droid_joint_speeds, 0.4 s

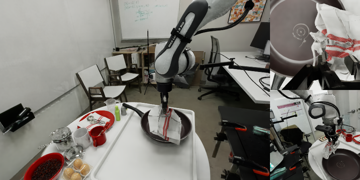R joints 0 23 -15 -133 22 150 -42, 479 -135 202, -4 9 -99, -15 98 10, 38. Camera 426 452 627, 30 -84 -45, -95 -30 -7

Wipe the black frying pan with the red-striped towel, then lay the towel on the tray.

[-0.05, -0.02, -0.06, -0.05, 0.02, 0.04, 0.03, 1.00]
